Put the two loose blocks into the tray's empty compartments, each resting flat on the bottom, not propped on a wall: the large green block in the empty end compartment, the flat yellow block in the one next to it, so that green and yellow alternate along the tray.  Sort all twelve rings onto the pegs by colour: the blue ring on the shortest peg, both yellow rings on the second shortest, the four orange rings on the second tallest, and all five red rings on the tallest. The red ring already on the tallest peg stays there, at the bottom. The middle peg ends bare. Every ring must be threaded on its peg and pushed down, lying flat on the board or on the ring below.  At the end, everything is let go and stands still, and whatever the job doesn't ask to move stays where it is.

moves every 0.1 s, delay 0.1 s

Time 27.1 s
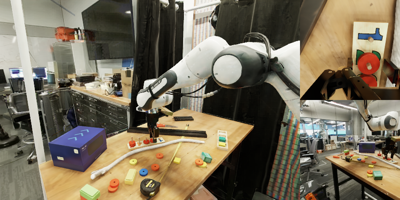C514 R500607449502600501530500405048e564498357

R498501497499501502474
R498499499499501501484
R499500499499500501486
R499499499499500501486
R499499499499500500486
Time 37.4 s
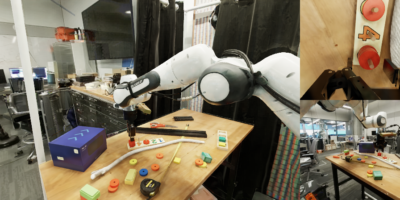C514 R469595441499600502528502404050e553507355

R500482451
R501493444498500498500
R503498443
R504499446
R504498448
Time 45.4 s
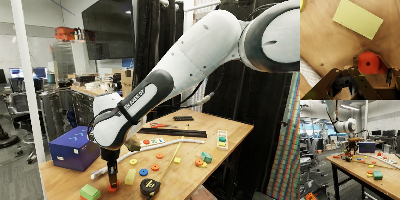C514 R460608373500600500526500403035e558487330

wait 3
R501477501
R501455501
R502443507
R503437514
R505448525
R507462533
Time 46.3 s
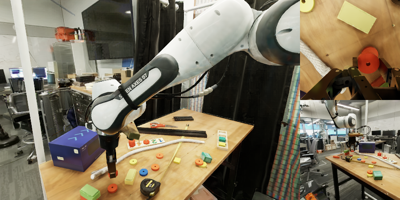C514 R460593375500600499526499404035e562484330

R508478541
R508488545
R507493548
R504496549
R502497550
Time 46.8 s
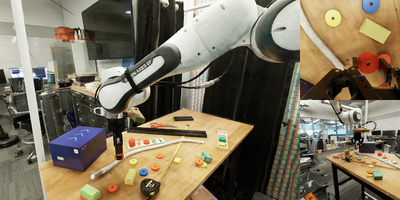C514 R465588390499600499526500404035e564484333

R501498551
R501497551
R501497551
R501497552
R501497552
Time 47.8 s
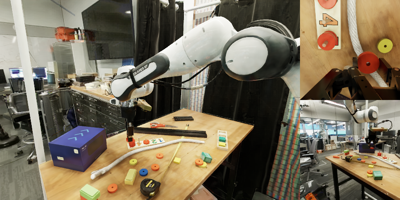C514 R471588424499600499526499403035e559494347

R498498535
R497499531
R497499529
R497499524
R496502519
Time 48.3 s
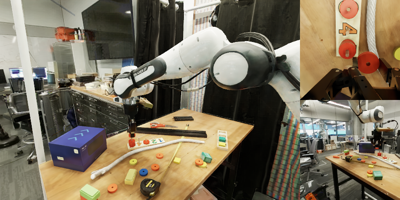C514 R472589434499600499526499404035e558499352

R496504515
R496506512
R496506511
R497505511
R497505511
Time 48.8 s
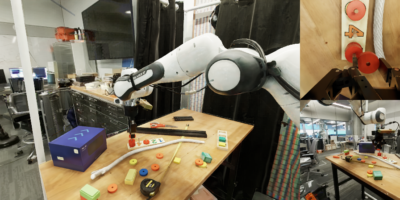C514 R472593436500600498526498404035e556502354

R497504512
R496502511
R496499510
R496497509
R497497508
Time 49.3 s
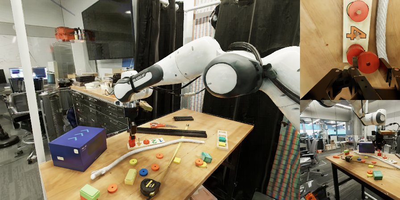C514 R472595437500600498526498404035e555504355

R497497508
R497497508
R497497507
R498498505
hold
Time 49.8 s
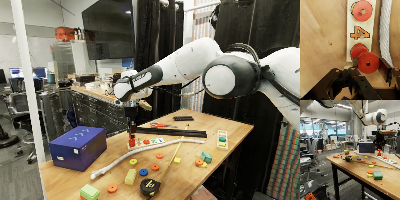C514 R471594439500600499526499403035e555505355

hold
R500500498
R500500498
R501500498
hold
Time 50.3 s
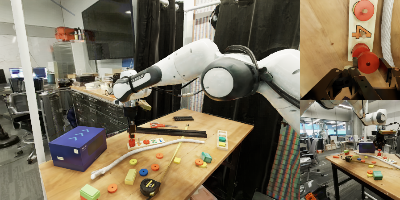C514 R471594439500600499526499404035e554506356

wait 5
R499501501
R498503503
R497503504
R497503504
R497502504
R497501503
R498501503
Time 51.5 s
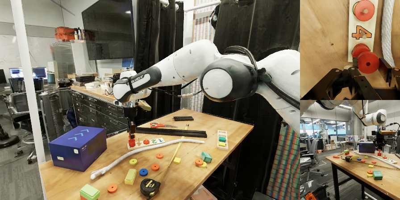C514 R471595439501600499526499404035e554506356

R498501503
R498501503
R498502503
R499502502
R500502501
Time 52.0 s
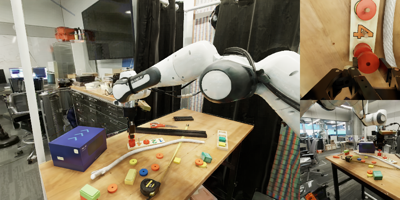C514 R470595440501600500526499404035e554507356

R500502501
R501503500
R500503500
R500502500
R499501500
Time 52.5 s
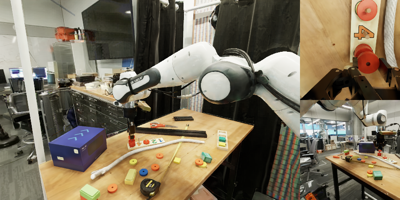C514 R470596440501600499526499403035e553508357

R499501500
R499502500
R499502500
hold
hold
hold
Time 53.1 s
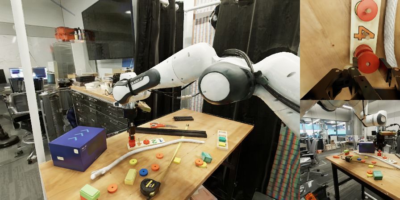C514 R470597440501600499526499403035e553508357

hold
hold
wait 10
R501504499
R502507499
R502510499
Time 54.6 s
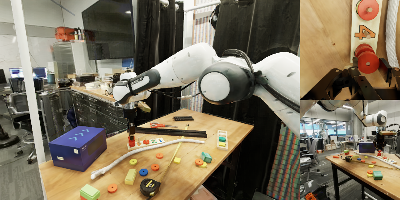C514 R470597440500600499526499403035e553508357

R502512499
R502509499
R502506499
R501503499500500500516
R501502499500499500516
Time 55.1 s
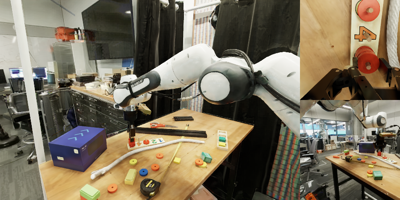C514 R470600440500600500526499403035e553508357

R502498499500499500516
R502493499500500500508
R501478494
R500464489
R499467474
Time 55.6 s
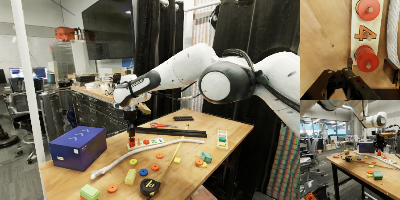C514 R469597440499600500526501403051e554506355

R500475460
R501487449499499497500
R502495445499499497500
R503498447
R504498450
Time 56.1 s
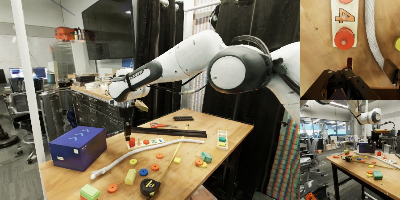C514 R465592424498600498526499404051e556499349

R505497452
R505496452502500498500
R505496453503500498500
R505496453503500497500
R505496454503500497500
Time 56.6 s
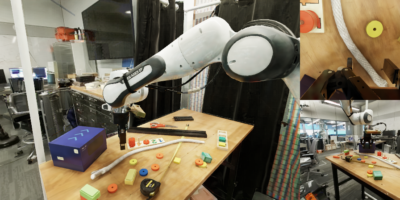C514 R463592406498600497526498403051e558492341

R504496455503500498500
R504496457503500498500
R504496457503500498500
R504496458503500498500
R503496458503500498500
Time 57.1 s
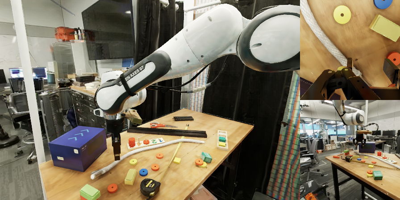C514 R460592388499600497525497403051e560487335

R505497472504500499500
R505501477504500499500
R505504481504500499500
R505506482503499498500
R504508484503499498500
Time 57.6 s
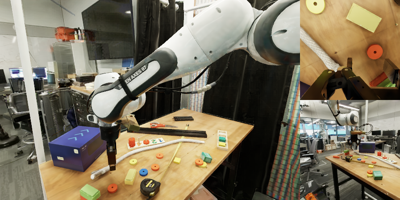C514 R459593376499600497525497403051e562484330

R503508488503499499500
R503507493503500499500
R504505496503500499500
R504504497503500499500
R503504497503499499500
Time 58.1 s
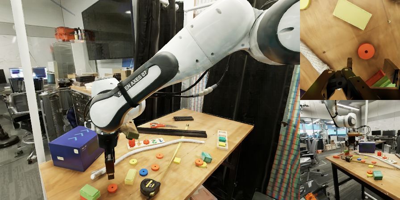C514 R459597371499600497525497403051e562484329

R503504497503499499500
R502504497503499499500
R502502499503499499500
R502501501503499499500
R502499503503500499500
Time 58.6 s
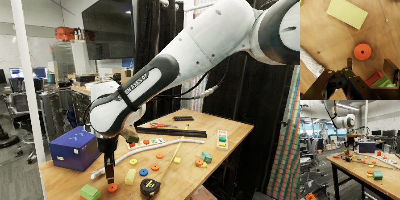C514 R459598369499600497525497403051e562484329

R502499504503500499500
R502498504503500498500
R503498504503499498500
R502498503503499499500
R502498502
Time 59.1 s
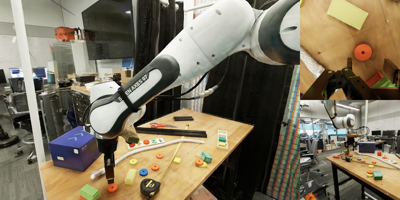C514 R459599369500600499526499403051e561484329

R502498502
R502499502
R502499501
hold
hold
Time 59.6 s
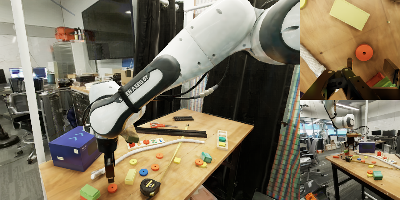C514 R459598370500600500526500403051e562484328

hold
hold
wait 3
R498510500
R497518499
R496524499
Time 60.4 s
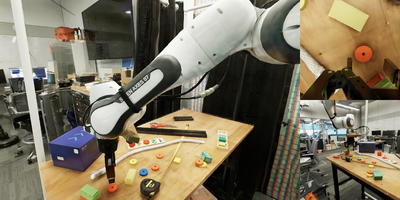C514 R460599369500600500526500403051e561484328

R496526500
R495524501
R495521501
R494518502
R494513501
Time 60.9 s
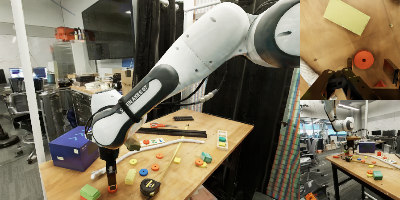C514 R460606369500600500526500403051e560486329

R494512501
R494512501
R495511501
R495511501
R495511501
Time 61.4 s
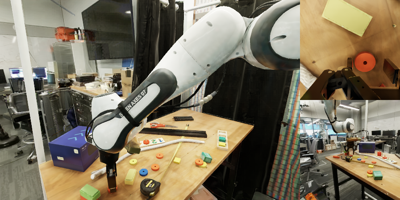C514 R460608369500600500526500403051e558486329

R495509501
R495509501
R495507501
R495507501
R495506501
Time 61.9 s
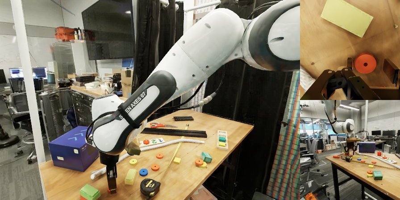C514 R460609369500600500526500403051e558487329

R495506501
R495505501500500500470
R495504501500500500470
R495501501500500500473
R495499501500500500483
R497499500499500500486
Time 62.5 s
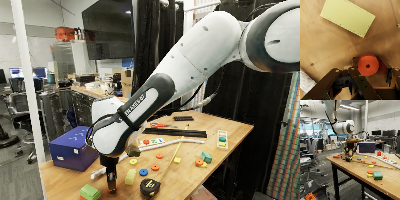C514 R460611369500600500526500403035e557488330

R498500500499500500486
R499500499499500499486
R500499499
hold
R503499499
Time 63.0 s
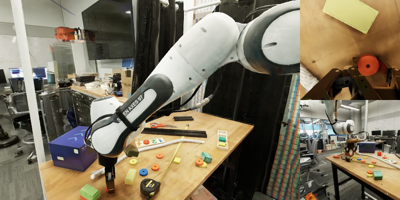C514 R458611370499600501526501403035e556488330

R503499499
R503499499
R502499499
hold
hold
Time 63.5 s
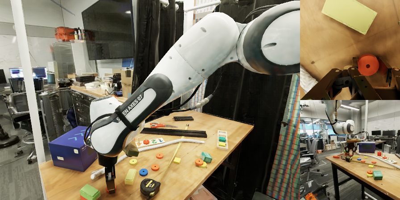C514 R459611369501600500526500403035e556488330

hold
R501477501
R501454501
R503443507
R506440512
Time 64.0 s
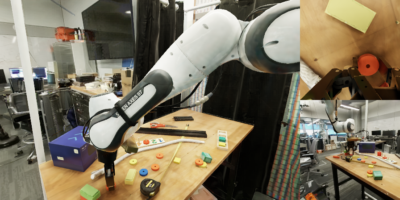C514 R458603370501600499526499403035e558487330

R511453521
R514468528
R516484536
R517494541
R517498544
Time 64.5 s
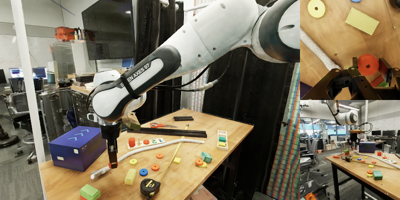C514 R462590381501600500524499403035e564484331

R515500545
R513501545
R511502545
R510502545
R510502545
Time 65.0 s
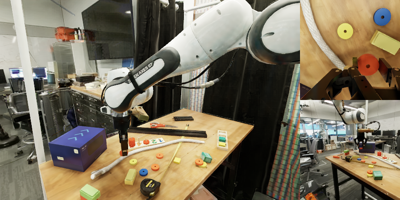C514 R469590398501600500524500403035e564485336

R509502545
R509502545
R509502545
R509502546
R508502546
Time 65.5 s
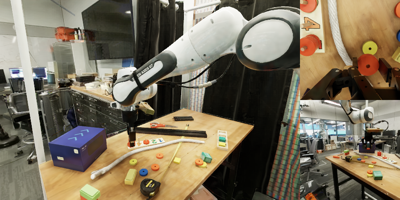C514 R475590415501600500524500403035e564488342

R508502547
R508502547
R507502545
R503502533
R501503530
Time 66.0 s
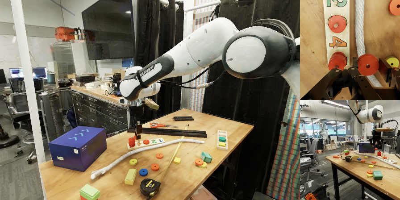C514 R481590431501600500524499403035e562493348

R500503526
R500503525
R499503520
R498507516
R496509511
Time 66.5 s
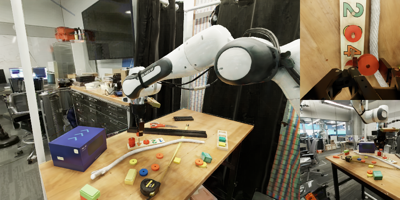C514 R483591439501600499524499403035e561496353

R495511508
R495511507
R496510507
R496510508
R496509509
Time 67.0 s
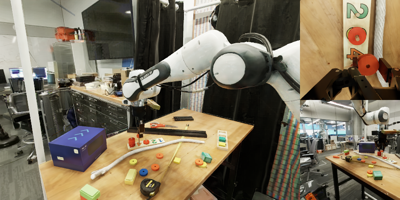C514 R483595440502600499525498403035e560499354

R495507508
R495504507501499502490
R495502507502499503490
R495501506502499503490
R495501506502499502490
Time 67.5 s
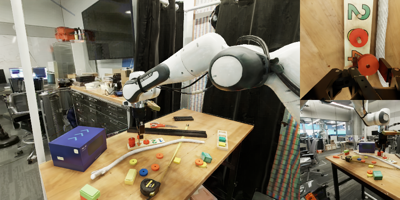C514 R483596440502600498524498403035e560500355

R495501506502498502490
R495501505502498502490
R496501504
R497501502
R498501500
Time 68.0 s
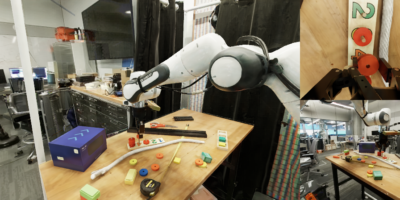C514 R482596442500600500526500403035e559500355

hold
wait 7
R499502501
R497503503
R497503503
R497503502
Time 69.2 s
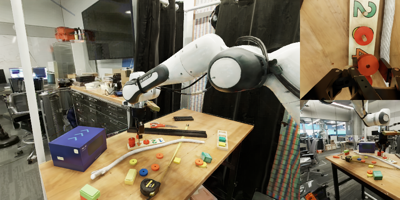C514 R481597442500600500526500403035e559500355

R498502502
R499502501
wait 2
R499501501
R499501501
R499501501
R499501501
R499502501
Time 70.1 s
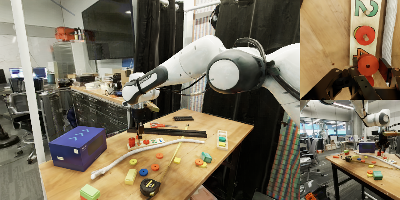C514 R481598442500600500526500403035e558501356

R499502501
R500502501
hold
R500502501
R500503501
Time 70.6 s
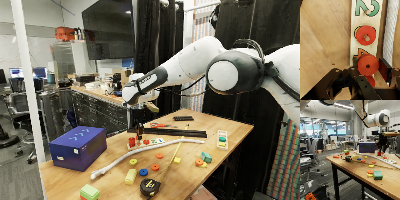C514 R481599443500600500526500403035e558502356

R500503500
hold
hold
hold
hold
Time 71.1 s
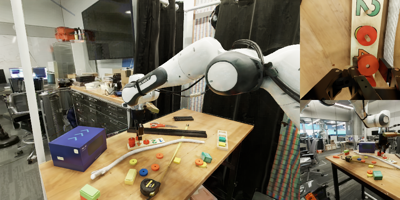C514 R480599443500600500526500403035e558503356

hold
R501505500
R501510500
R501516500
R502520500
R502521499
R503521498
R503514497
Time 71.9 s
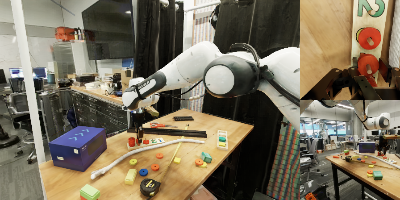C514 R480606444500600500526500403035e557504357

R503508496
R503503496499500500515
R503501496499500500515
R503501496499500500515
R503500496499500500507
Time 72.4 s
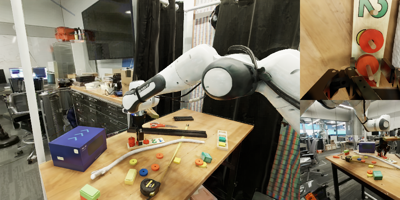C514 R481608444501600500525500403051e556505358

R502499497
R502498497
R501497498
R501497498
R501498499
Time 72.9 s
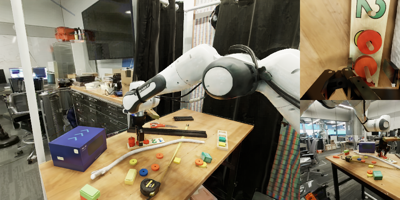C514 R481608443500600499525499403050e557505358

hold
hold
R500497500
R500492501
R500471500
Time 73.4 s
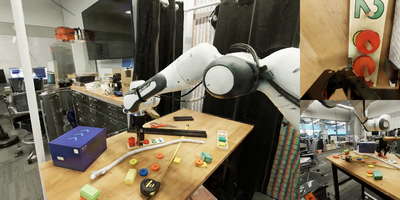C514 R481607443500600499526499403050e558503357

R501450499
R511448493
R520453488
R532471481
R542488476499500497500
